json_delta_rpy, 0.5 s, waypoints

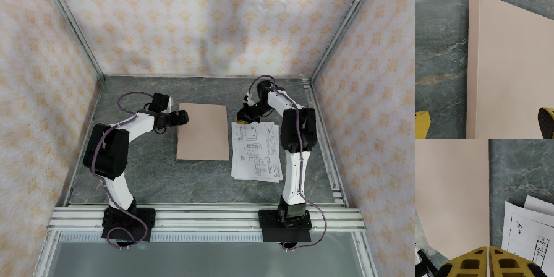R 433 -141 56, -1 66 -75, -1 -75 -66, 0. L 421 148 71, 50 -31 -81, 2 -93 37, 87. Camera -165 10 949, 49 -1 -87, 1 -100 1

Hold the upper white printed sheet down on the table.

{"right": {"position": {"x": 1.2, "y": 15.3, "z": -21.5}, "rotation": {"roll": 0.1, "pitch": 0.5, "yaw": 0.6}}, "left": {"position": {"x": -0.7, "y": -12.4, "z": -20.4}, "rotation": {"roll": 0.1, "pitch": -0.1, "yaw": 0.8}}}
